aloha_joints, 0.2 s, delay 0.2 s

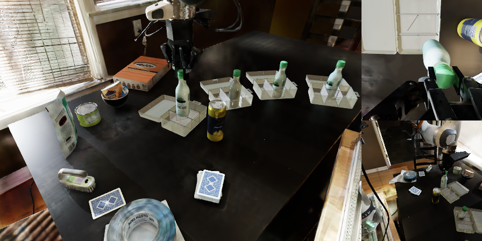R joints -33 19 32 -118 -14 133 -83, 587 -21 238, 0 -1 -100, -100 -2 0, 28. Camera 195 495 546, 49 -63 -60, -80 -60 -3
[-0.573, 0.326, 0.562, -2.056, -0.238, 2.320, -1.444, 0.32]

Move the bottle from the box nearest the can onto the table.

[-0.530, 0.279, 0.601, -2.164, -0.220, 2.385, -1.348, 0.00]
